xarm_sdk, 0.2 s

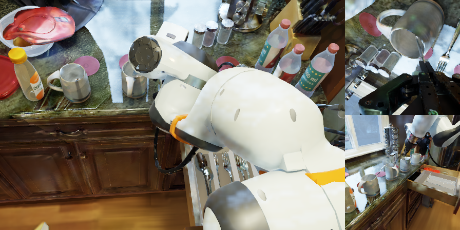R 611 162 371, 61 -22 -76, -25 86 -45, 4. Camera -27 197 1091, 54 -4 -84, 7 -99 9
arm.set_servo_cartesian([610.5, 161.5, 371.1, -149.3, 28.2, -148.3])
arm.set_gripper_position(37)

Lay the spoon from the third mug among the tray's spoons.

arm.set_servo_cartesian([604.3, 167.3, 412.1, -149.3, 27.8, -148.3])
arm.set_gripper_position(0)
